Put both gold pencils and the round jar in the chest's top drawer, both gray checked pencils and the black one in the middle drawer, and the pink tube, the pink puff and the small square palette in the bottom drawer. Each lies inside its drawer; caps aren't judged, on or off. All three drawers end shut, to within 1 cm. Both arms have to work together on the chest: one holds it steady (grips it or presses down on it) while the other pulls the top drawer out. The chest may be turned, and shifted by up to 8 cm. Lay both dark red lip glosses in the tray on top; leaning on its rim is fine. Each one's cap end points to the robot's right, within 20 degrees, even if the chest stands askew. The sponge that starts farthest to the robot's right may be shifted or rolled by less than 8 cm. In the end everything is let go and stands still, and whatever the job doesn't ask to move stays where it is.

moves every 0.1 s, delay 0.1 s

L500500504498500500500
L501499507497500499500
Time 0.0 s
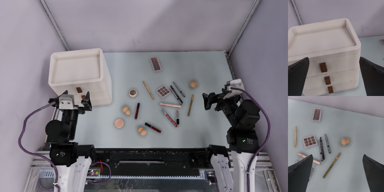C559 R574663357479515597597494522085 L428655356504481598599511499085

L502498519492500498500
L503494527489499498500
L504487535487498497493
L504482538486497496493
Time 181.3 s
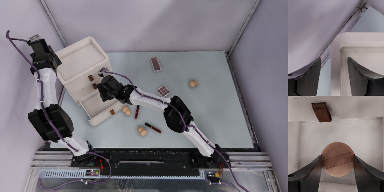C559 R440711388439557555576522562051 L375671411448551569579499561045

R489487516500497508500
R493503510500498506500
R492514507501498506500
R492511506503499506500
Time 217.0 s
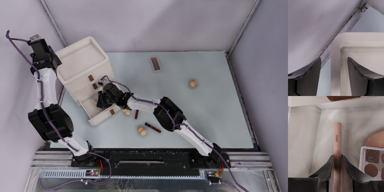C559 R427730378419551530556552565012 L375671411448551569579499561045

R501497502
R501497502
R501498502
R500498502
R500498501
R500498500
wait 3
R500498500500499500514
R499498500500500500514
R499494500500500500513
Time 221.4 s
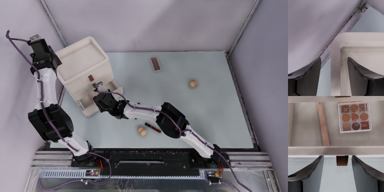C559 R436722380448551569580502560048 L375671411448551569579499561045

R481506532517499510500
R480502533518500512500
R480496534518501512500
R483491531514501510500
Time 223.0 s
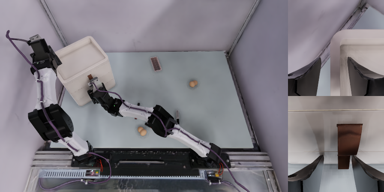C559 R423722396441527577580502560048 L375671411448551569579499561045

R504509508
R507508504
R510507499
R513506495
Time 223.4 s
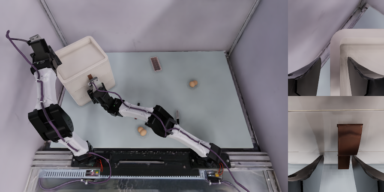C559 R423723396441527577580501560048 L375671411448551569579499561045

R515501493
R510479492
R505458493504500505500
R504459492504500505500
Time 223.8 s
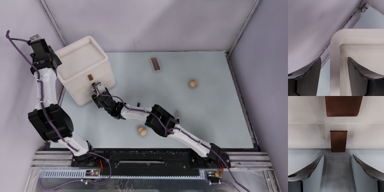C559 R428732395443532576580499560048 L375671411448551569579499561045

R505464492503500505500
R507470491503500504500
R506473493503500503500
R503474494503500503500
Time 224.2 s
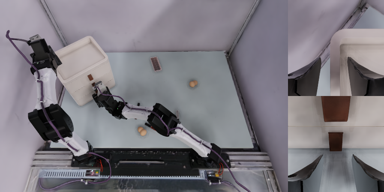C559 R430730394443532576580499560048 L375671411448551569579499561045

R501472496503500504500
R501472496503500504500
R501473495503500504500
R501473495503500503500
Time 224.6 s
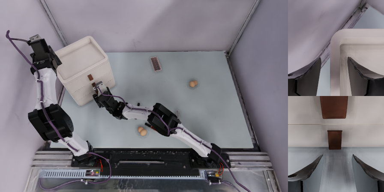C559 R430730393443531576580499560048 L375671411448551569579499561045

R500473496503500503500
R498476497503500503500
R498487497
R499500498
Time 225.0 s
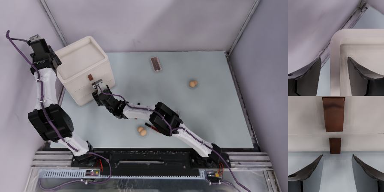C559 R429720393442526577580501560048 L375671411448551569579499561045

R501511499
R502514500498500497500
R503514501498501497500
R503514500498500497500
R503513500498500498500
R502513500
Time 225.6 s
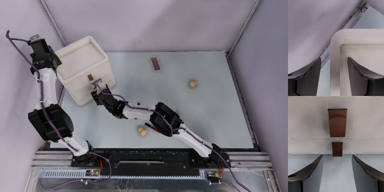C559 R429720392442525577580501560048 L375671411448551569579499561045

R501511500
R500507501
R500507501
R500506501
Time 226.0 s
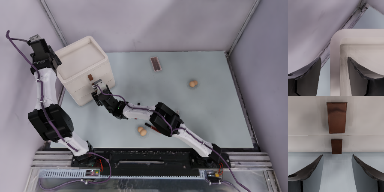C559 R430721392442527577580500560048 L375671411448551569579499561045

R499506501
R499505500
R503504496499501499500 L501495499
R506501492 L502490497
R518494486498503499500 L507481491
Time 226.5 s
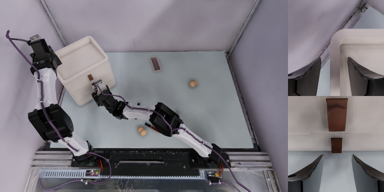C559 R430724392442528577580499560048 L375671411448551569579499561045

R530484482497505499500 L512472485
R524465484499505503500 L511472485
R522437489502506508500 L514470482499501501500
R527436491503506508500 L514470480498502501500
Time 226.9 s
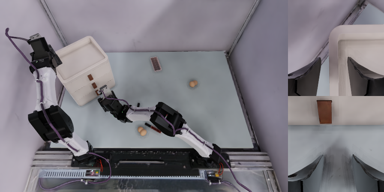C559 R439729387447537576582497558048 L378668408449553568580499560045

R538445490502507505500 L516470479496502502500
R529454494502506505500 L514476482497502502500
R529453497502506506500 L521482478495504502500
R533454499502507506500 L527486475493505502500
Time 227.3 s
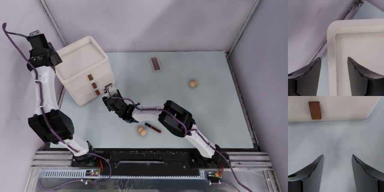C559 R448722384450538578584498555048 L382663405451554568582501558045

R544457498501507504500 L534486471491506502500
R534457500502506505500 L528485476493505502500
R535455504502507506500 L528488475494505502500
R539458505502507505500 L529493473493505501500
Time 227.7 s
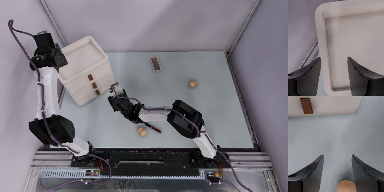C559 R458716381452539579585499552048 L392661401456559568585504552045

R548464502501508503500 L536497471492506501500
R539467502502507503500 L530498475493504501500
R538464502502507504500 L529503476492504500500
R540466501502506503500 L529508476492503500500
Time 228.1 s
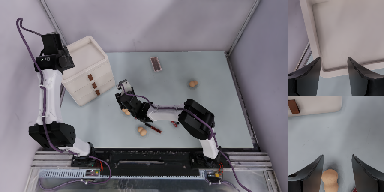C559 R469711381456539581588499548048 L403660396461563567589508544045

R548468500501507502500 L535511475490504499500
R540470502501506502500 L529509478492503499500
R539468501502506503500 L527513478492502499500
R541472499502505503500 L527516478491502499500
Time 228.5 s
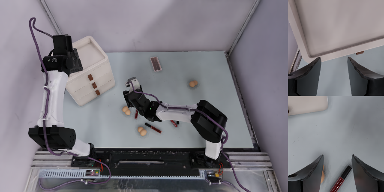C559 R480705381459539582590500544048 L414662392467568566593509537045

R549476496501506501500 L533520477490503499500
R540477498501505501500 L527517480491503499500
R538474499501505502495 L525519481491502499495
R540476497501504502494 L524520481490502499495
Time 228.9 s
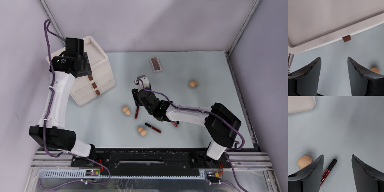C559 R492700380463539584592500540047 L425667389473573563595510530044

R548481494500505501500 L531524481489503499500
R540482495500504501500 L526521483490503499500
R537480494501503502500 L524525485490502500500
R538483493501503501500 L523529487489502500500
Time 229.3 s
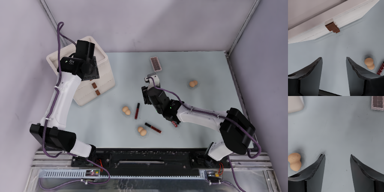C559 R504696379467539586593501535042 L435670385478576561597509523040

R546487491500503500500 L530535487487504500500
R538486493 L525530489488503500500
R537484493501503501500 L524531489488503500500
R538486491500502500500 L525531488489503499500
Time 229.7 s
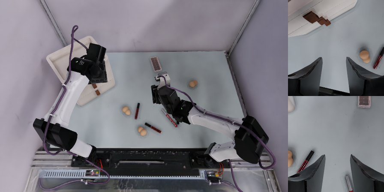C559 R515692378470538588595502531042 L443677384482581556598510518040

R545490489500503499500 L531535486488504498500
R537491491 L527531487489504498500
R537490490501502499500 L527531489489504498495
R537492489500502498500 L527531490490504498495
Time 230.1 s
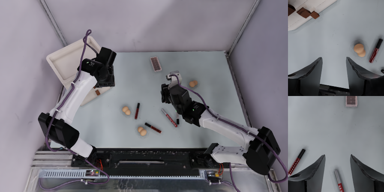C559 R527688376474537589596504527042 L452684382486585550599510512039

R545493488500503497500 L533535489489505498500
R536493489500502498500 L528530490491504498500
R536492488501502498500 L528531491491503498500
R536495488500501497500 L527531491491503497500
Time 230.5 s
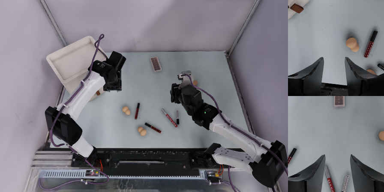C559 R538684374478536591597504522042 L460692379489589544599509505036

R544497486499503496500 L532535490490504497500
R535496488500502497500 L527531490491504498500
R533496487500501497500 L526532489491503498500
R534499486499501497500 L527532489491503498500
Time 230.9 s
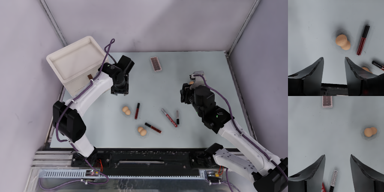C559 R550681371483535592599504517042 L469700378493592539600507499036

R541499485499503497500 L530536488491504497500
R533498487500502497500 L525532489491504498500
R530498485500501497500 L524534487491504498500
R530500485499501496500 L524534488491504498500
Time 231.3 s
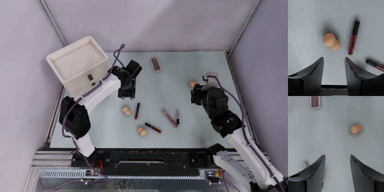C559 R563678368490533594600503509042 L477708376497594533600505494036

R534500485499502497500 L525537487490504498500
R530499487500502497500 L521534487490504498500
R521498487500500497500 L515531488491503499500
R514499488500498497500 L509525489492503499500
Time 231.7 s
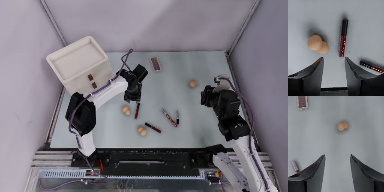C559 R574677364498533594600502501042 L484716374501596527599502489036

R513498489500498498500 L507522491493503499500
R513496491501499498500 L505522490492503499500
R510494492502499498500 L504521490493503500500
R505493493502498498500 L503519489493503501500
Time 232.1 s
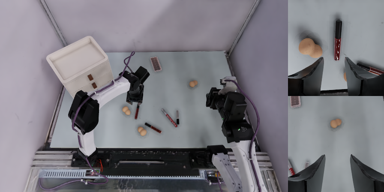C559 R579678362500535594600502499042 L487720374503597524599499488036

R505493494502498498500 L501517489494503501500
R506492495502499498500 L501516489494503501500
R507491495503499498500 L500516489494504501500
R505490495503499498500 L500516490493504502500
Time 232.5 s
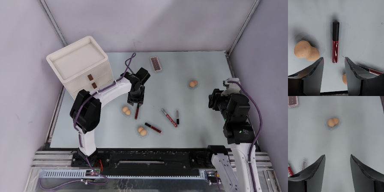C559 R582678360502535594600502498042 L488723374504597523599499487036

R502489496504498498500 L499515490494503502500
R499489497504497498500 L498512489494503502500
R498489498504497498500 L498508490495503502500
R499490499503498498500 L497507490496502502500
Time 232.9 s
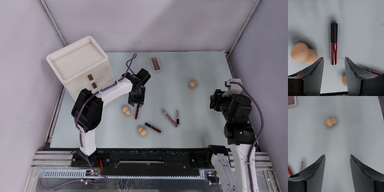C559 R583678360502535594600501498042 L488725374505598521599498486036

R499490499503498498500 L497507490496502502500
R499490499503498498500 L497507490496502502500
R499490499503498499500 L497506491496502502500
R500490499503499499500 L497505493497502502500
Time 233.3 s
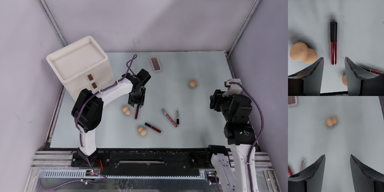C559 R582678359501534594600500499042 L488725373504598520599499485036

R500491500 L497504495497501501500
R500493500 L497503496
R499497500 L497501497
L498500498
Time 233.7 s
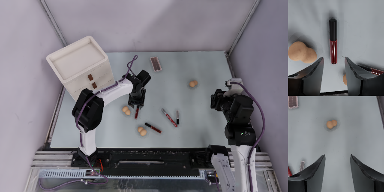C559 R582675359501532595600500499042 L488726371504598518599499484036

L498500499
hold
hold
hold
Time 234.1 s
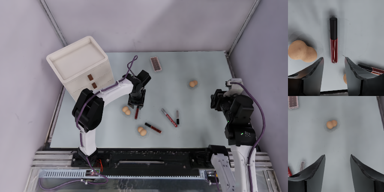C559 R582675359501532595600500499042 L488726371504598517599499484036

L500509500
L500516500
L501521500
L503516504
L506513507503500498500
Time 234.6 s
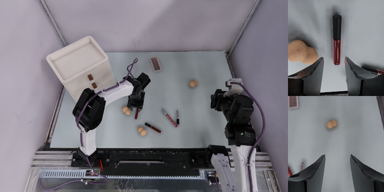C559 R582675359501532595600500500042 L486732369501599514599501484036

L507510509504500497500
L507510508504500498500
L505510507503500498500
L505508507503499498500
